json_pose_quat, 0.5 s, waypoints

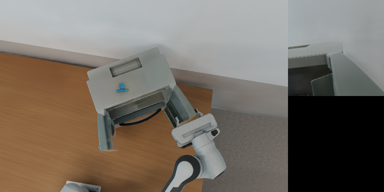R 536 -483 559, 79 58 -17, 57 -81 -13, 78. Camera 317 -326 1740, 22 4 -97, 20 -98 0
{"arm": {"position": [0.536, -0.483, 0.559], "rotation": [0.242, -0.740, -0.190, -0.598], "gripper": 0.078}}

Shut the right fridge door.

{"arm": {"position": [0.477, -0.403, 0.562], "rotation": [0.213, -0.771, -0.263, -0.540]}}
